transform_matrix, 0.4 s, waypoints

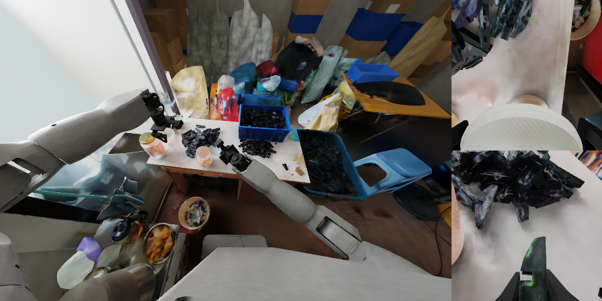R 595 79 92, 73 39 -56, 62 -72 31, 20. L 622 378 202, 0 0 -100, -99 15 0, 88. Camera 158 58 714, 57 1 -82, 0 -100 -1
right matrix: 0.284 0.623 0.729 0.595 0.580 -0.717 0.387 0.079 0.763 0.313 -0.565 0.092; gripper: 0.020
left matrix: -0.152 -0.988 -0.005 0.622 -0.988 0.152 -0.001 0.378 0.002 0.005 -1.000 0.202; gripper: 0.088

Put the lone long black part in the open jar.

right matrix: 0.008 0.869 0.496 0.597 0.797 -0.304 0.521 0.092 0.604 0.391 -0.695 0.146; gripper: 0.015
left matrix: -0.152 -0.988 -0.004 0.622 -0.988 0.152 -0.001 0.378 0.001 0.004 -1.000 0.203; gripper: 0.072
